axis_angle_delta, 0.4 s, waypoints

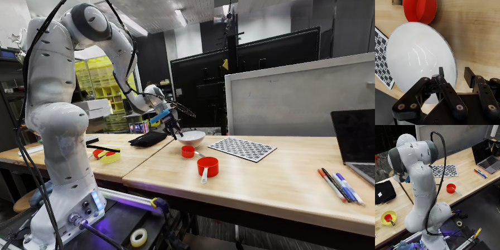R 517 -156 63, 0 -42 -91, -3 91 -42, 44. Camera -273 -560 337, 90 38 -23, 36 -92 -13

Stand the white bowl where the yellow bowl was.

position: 0.0 -0.1 -0.5; rotation: -0.17 -0.39 -0.90 1.7; gripper: 0.0
